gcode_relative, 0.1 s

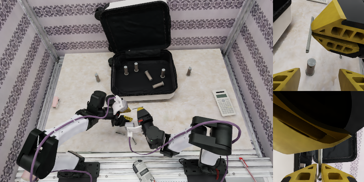R 239 -3 161, 94 35 -5, 2 7 100, 3. L 224 49 135, 11 -89 -45, -97 -20 15, 45. Camera -174 -15 977, 54 3 -84, -2 -100 -4

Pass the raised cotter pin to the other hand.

T1 G91 G1 X0.0 Y0.0 Z0.0 A0.0 B0.0 C0.0 S0.0
T2 G91 G1 X0.7 Y-3.3 Z1.3 A-0.1 B-0.4 C0.0 S45.0
